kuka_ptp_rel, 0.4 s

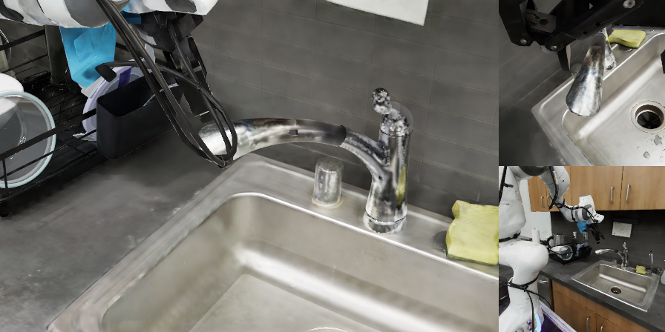R joints 17 -7 -15 -134 -8 153 50, 594 18 280, 42 0 -91, -61 -74 -28, 88. Camera -39 -451 698, 70 45 -55, 54 -84 0

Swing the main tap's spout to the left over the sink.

PTP_REL {A1 0.15, A2 -0.06, A3 -0.12, A4 -0.05, A5 -0.08, A6 -0.04, A7 0.08}
GRIP(88.3)
